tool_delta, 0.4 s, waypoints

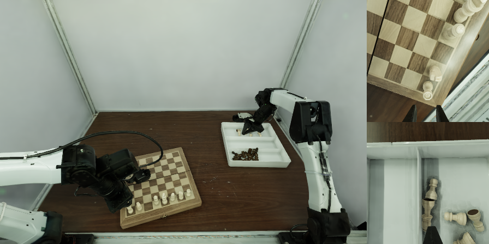R 308 606 658, -47 88 -1, 3 2 100, 0. L -189 557 279, 18 97 14, 62 0 -79, 22. Camera 656, 0 63 78, 100 1 0

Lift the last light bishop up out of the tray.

R503503516499500500500 L500500500
